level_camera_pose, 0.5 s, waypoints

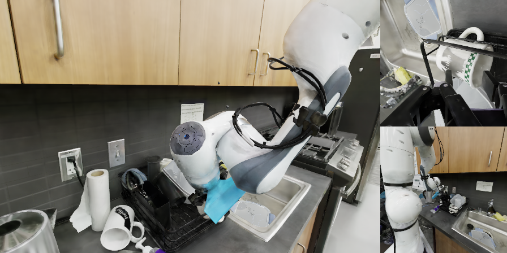R 90 361 535, 27 75 60, -72 58 -39, 44. Camera 529, 1 25 97, 100 -5 0
R522590384527575560428558461044

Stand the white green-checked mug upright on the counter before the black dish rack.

R524601394528573562428559463043
